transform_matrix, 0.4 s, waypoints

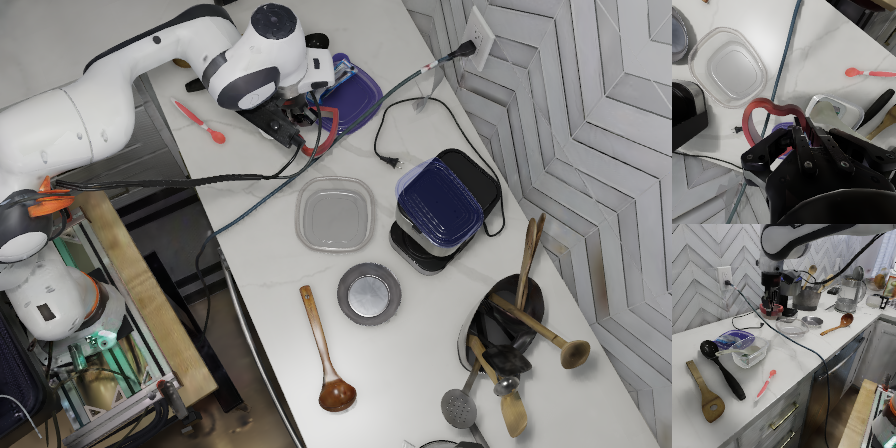R 569 25 178, 2 1 -100, -35 94 1, 13. Camera 322 -525 1366, 16 25 -95, 84 -54 0
matrix: -0.937 -0.348 0.021 0.569 -0.348 0.937 0.013 0.025 -0.024 0.005 -1.000 0.178; gripper: 0.013

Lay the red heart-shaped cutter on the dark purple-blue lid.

matrix: -0.783 -0.622 -0.004 0.636 -0.622 0.783 -0.003 0.085 0.005 0.000 -1.000 0.152; gripper: 0.000
